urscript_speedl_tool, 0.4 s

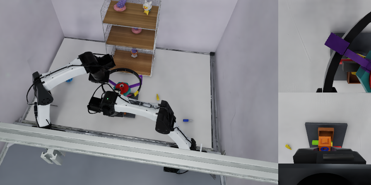R -108 1021 543, 9 88 46, -99 4 13, 22. L -192 973 698, 4 94 33, 99 1 -14, 9. Camera 1202, 1 84 54, 100 -1 0

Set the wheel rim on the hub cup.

speedl(in_tool([-0.019, -0.001, 0.011, 0.00, 0.00, 0.00]), a=5) # right
rq_move(255) # right
speedl(in_tool([0.003, 0.000, 0.001, 0.00, 0.01, 0.00]), a=5) # left
rq_move(255) # left
